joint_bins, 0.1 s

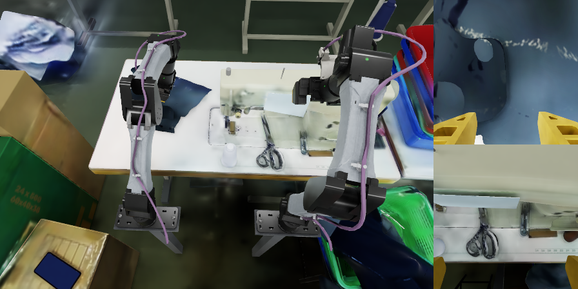R joints -12 77 97 -83 -6 -10, 274 -270 307, 47 1 -88, 0 -100 0, 93. L joints -5 139 132 -84 -16 -89, 467 232 89, 0 27 -96, 99 -11 -3, 44. Camera -195 -9 838, 50 2 -86, 4 -100 0

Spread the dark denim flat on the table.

128 128 128 128 128 128 255 129 127 117 137 128 129 122
